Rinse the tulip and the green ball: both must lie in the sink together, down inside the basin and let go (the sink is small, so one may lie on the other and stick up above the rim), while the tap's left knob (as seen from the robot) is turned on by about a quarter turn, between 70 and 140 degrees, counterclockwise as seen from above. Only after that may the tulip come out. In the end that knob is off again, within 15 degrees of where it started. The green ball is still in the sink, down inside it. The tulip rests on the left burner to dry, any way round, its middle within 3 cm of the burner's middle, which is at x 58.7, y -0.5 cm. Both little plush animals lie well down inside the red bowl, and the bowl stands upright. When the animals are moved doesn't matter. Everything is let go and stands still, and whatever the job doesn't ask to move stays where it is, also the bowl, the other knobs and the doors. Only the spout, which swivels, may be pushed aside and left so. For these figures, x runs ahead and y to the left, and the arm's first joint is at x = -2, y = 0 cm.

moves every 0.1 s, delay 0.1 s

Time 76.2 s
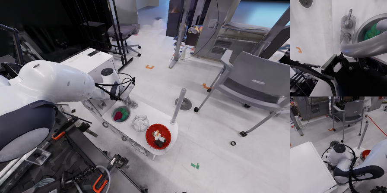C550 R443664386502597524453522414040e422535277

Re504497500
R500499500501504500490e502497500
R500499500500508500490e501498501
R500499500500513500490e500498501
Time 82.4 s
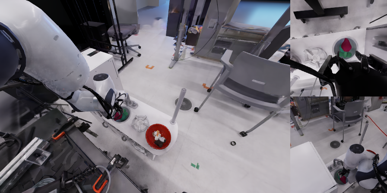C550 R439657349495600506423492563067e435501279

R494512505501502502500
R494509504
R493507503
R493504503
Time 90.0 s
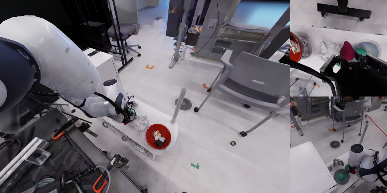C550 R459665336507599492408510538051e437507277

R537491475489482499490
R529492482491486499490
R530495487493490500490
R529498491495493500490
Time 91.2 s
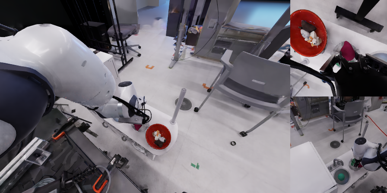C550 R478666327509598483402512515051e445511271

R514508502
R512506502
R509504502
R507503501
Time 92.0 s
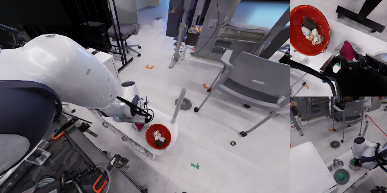C550 R481668327509598482402512514051e445515270

R503503499
R502503499
R500503499
R500502499
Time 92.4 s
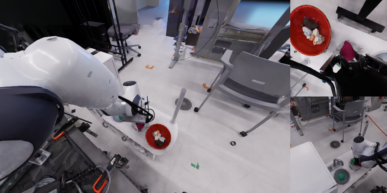C550 R482668327508598481402511514051e445516269

R499502499
R499502499
R499502499
R499502499
R499502499
R499502499
R499502499
R499502499500499500537
R499502499500499500537
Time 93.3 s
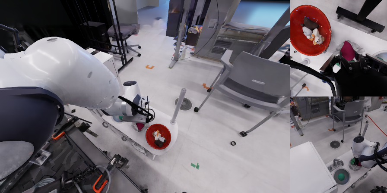C550 R482668328508598481402511515051e445516269

R499502499500499500537
R499501500501500500529
R501497502501500499520
R502494504501500499511
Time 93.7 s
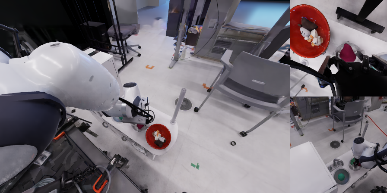C550 R481670326508598480402511514081e445517269

R501494504
R500495503
R499496502
R499496501
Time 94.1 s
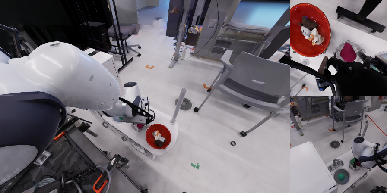C550 R482669327508598481402511514087e445517269

R499496500
R498497499
R498498498
R498499496
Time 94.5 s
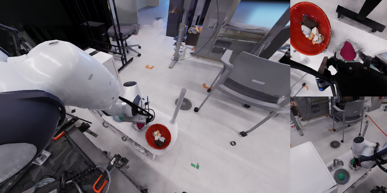C550 R482669328508598482402511514087e445517269

R499499496
R500499497
R500487500501500500500
R499476503503500501500
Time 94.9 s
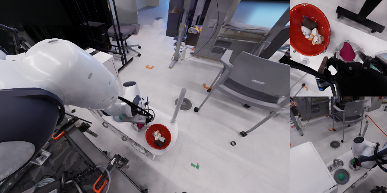C550 R481668328508598481402511514087e445515269

R497457505505500502500
R497443504506500503500
R496432502507500504500
R494427499507500505500
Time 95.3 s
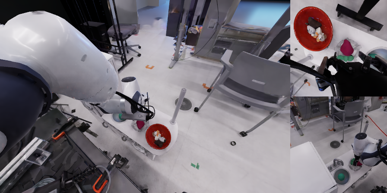C550 R482658330508599486402510514087e447506269

R492433496506500505500
R492442494505499505500
R491463495504498504500
R492480497503498503500
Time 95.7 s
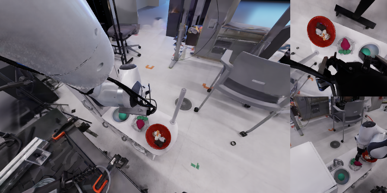C550 R482640330505600492402506517087e450489265

R493493499502497503500
R495499502501497502500
R498500505501497502500
R500499506502497501500
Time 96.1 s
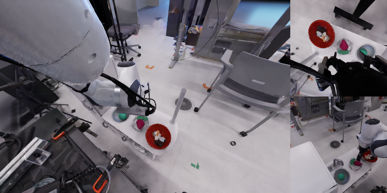C550 R480636328503600492402504517087e451484263

R501499506
R502500504
R502501502
R502501502
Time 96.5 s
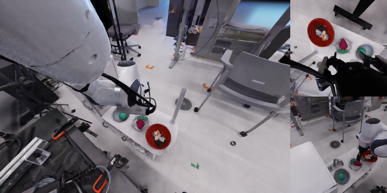C550 R480636329502600494401503515087e452484262

R502502502
R501502502
R501502501
R502502501
R502502501
R502502501
R501502501
R501502501
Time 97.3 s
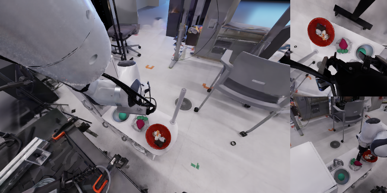C550 R480636330502600494401503514087e452484262

R501502501
hold
hold
hold
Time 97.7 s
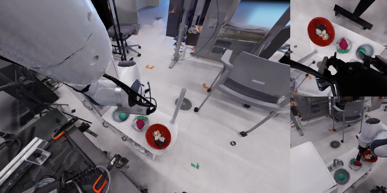C550 R480636330502600494401503514087e452484262

hold
hold
hold
hold
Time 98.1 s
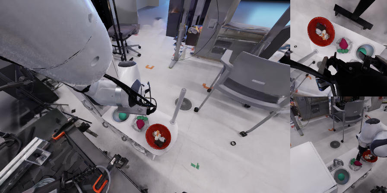C550 R481636330502600494401503514087e452485262

hold
hold
hold
hold
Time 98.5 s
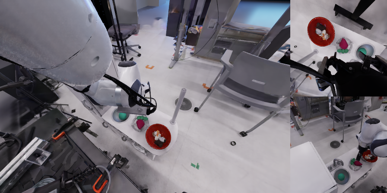C550 R481636330502600494401503514087e452485262

hold
hold
hold
hold
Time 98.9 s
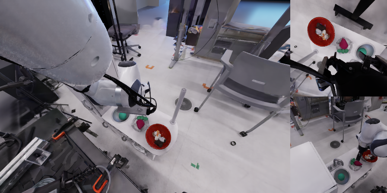C550 R481636330502600494401503515087e452485262

done
